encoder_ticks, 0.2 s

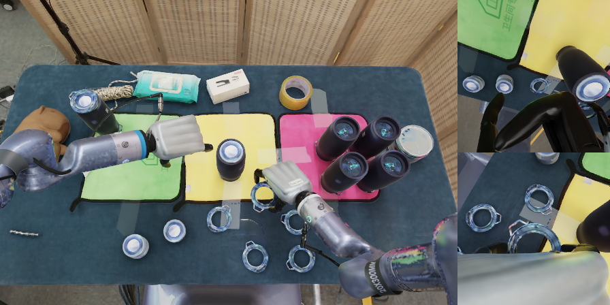R joints 79 -70 -17 -109 -35 57 -7, 394 -107 129, -23 42 -88, 90 44 -2, 68, tips -10 88 128, -20 143 143, -27 81 91, -40 84 74, -56 80 64. L joints -78 -60 -1 -74 125 36 -34, 463 86 216, -23 -9 -97, 40 -92 -1, 85, tips 21 77 135, 33 147 144, 34 79 85, 49 83 74, 61 81 59. Camera 229 -18 865, 35 1 -94, 3 -100 0
2944,1250,1852,806,1646,2699,1972,68,-10,88,128,-20,143,143,-27,81,91,-40,84,74,-56,80,64,1163,1361,2038,1205,3473,2453,1657,85,21,77,135,33,147,144,34,79,85,49,83,74,61,81,59

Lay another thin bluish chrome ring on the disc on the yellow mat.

2973,1330,1861,831,1582,2599,2032,56,-10,87,129,-20,143,143,-27,81,91,-40,84,74,-56,80,64,1194,1395,2036,1176,3478,2471,1693,93,21,76,136,33,148,144,34,79,85,49,83,74,61,81,59
